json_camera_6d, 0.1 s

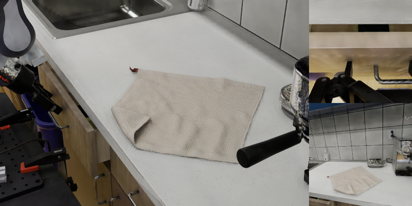R -285 5 1456, 58 50 65, 46 45 -76, 88. Camera 858, 0 -85 -53
{"arm": {"position": [-0.285, 0.005, 1.456], "rotation": [0.671, -0.741, -0.032, 0.462, 0.452, -0.763], "gripper": 0.088}}

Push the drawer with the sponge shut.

{"arm": {"position": [-0.246, -0.008, 1.475], "rotation": [0.631, -0.770, -0.092, 0.462, 0.468, -0.754], "gripper": 0.088}}
